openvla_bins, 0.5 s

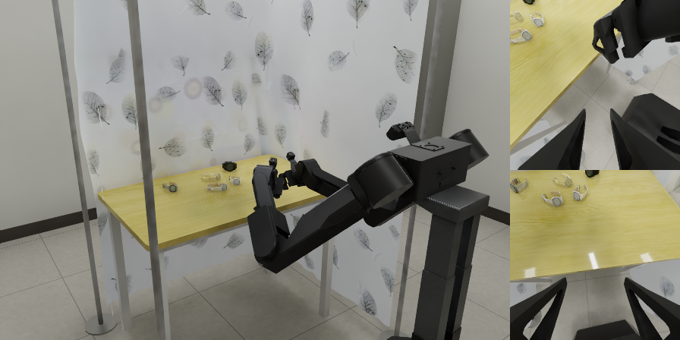R 141 64 1831, -34 44 83, 89 -15 44, 84. L 63 94 1663, 17 48 86, 97 9 -25, 36. Base. Camera 794, 0 -94 -34

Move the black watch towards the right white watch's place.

128 128 128 128 128 128 214 128 128 128 128 128 128 92 146 136 125
